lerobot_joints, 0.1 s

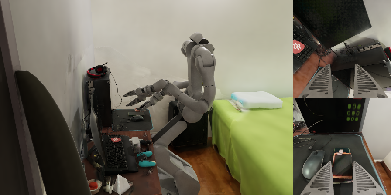R joints -119 5 38 -106 -6 -14 37, 343 -469 69, 79 -5 -61, -4 -100 3, 61. L joints 93 18 42 -130 -76 -4 55, 494 -83 303, 79 -37 -48, 25 -53 81, 69. Camera 549 1780 1007, -11 -93 -34, -99 11 0
{"right_j1.pos": -119.5, "right_j2.pos": 5.0, "right_j3.pos": 37.9, "right_j4.pos": -105.6, "right_j5.pos": -5.6, "right_j6.pos": -14.4, "right_j7.pos": 36.6, "right_grip.pos": 51, "left_j1.pos": 92.6, "left_j2.pos": 17.7, "left_j3.pos": 41.9, "left_j4.pos": -129.5, "left_j5.pos": -75.6, "left_j6.pos": -3.5, "left_j7.pos": 54.6, "left_grip.pos": 58}

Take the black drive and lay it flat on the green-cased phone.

{"right_j1.pos": -115.9, "right_j2.pos": 3.7, "right_j3.pos": 36.4, "right_j4.pos": -102.3, "right_j5.pos": -7.0, "right_j6.pos": -14.6, "right_j7.pos": 35.2, "right_grip.pos": 46, "left_j1.pos": 92.6, "left_j2.pos": 17.7, "left_j3.pos": 41.9, "left_j4.pos": -129.5, "left_j5.pos": -75.6, "left_j6.pos": -3.5, "left_j7.pos": 54.6, "left_grip.pos": 59}
